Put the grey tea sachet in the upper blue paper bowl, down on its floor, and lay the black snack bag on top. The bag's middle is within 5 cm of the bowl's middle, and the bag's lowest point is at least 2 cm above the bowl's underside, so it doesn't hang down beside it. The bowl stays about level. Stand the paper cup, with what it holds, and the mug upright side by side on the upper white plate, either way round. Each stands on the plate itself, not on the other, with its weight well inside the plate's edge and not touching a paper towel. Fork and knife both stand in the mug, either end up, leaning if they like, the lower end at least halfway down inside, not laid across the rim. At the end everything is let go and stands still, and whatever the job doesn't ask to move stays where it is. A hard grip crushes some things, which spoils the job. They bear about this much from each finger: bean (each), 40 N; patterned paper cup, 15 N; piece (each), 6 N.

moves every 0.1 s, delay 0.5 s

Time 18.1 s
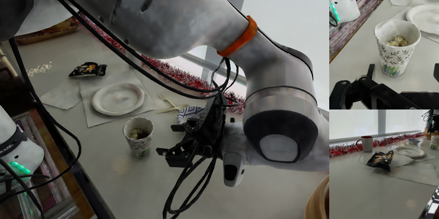C542 R500595325421547539544500590088e455506315

R491505505
R482511509
R469518516
R460524520
R457523521
R458519521500500497500
R464513517500500496500
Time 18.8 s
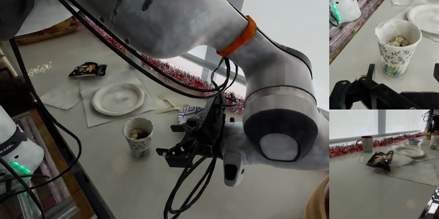C542 R500595325420546539544501590088e455505316

R469509514501500495500
R478504509501500495500
R485501505501500495500
R491500503501500495500
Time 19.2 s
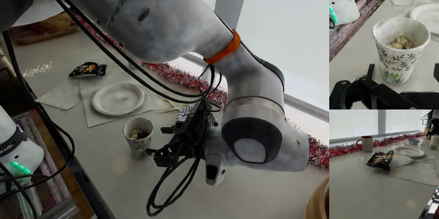C542 R491603330419544539544502590088e454503317

R494500502502500495500
R495501502502500495500
R495502502501500495500
R495501502501501496500
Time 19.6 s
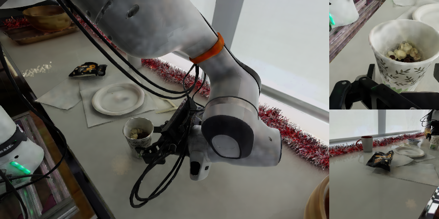C542 R484606333418544538544503590088e452499319

R495500502
R496499502
R498500502
R500501502
